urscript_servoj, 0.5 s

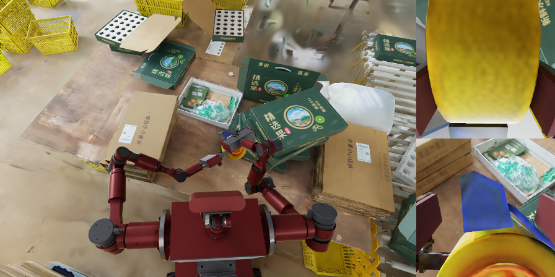R joints 144 -110 -89 -112 3 119 -17, 495 -101 371, 66 39 -64, 50 -86 0, 74. L joints 9 80 35 -104 50 50 -12, 436 -94 292, 48 -88 -1, 44 25 -86, 52. Camera -113 31 1389, 50 -2 -86, -5 -100 0
servoj([2.5096, -1.9182, -1.5619, -1.9553, 0.0585, 2.0778, -0.2924]) # right
rq_move(49) # right
servoj([0.1510, 1.3967, 0.6042, -1.8221, 0.8687, 0.8707, -0.2123]) # left
rq_move(111) # left

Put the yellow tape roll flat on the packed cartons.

servoj([2.5787, -1.8877, -1.4654, -2.1600, 0.0919, 2.3531, -0.3339]) # right
rq_move(52) # right
servoj([0.1762, 1.2978, 0.6291, -1.9259, 0.9227, 0.9096, -0.1951]) # left
rq_move(224) # left
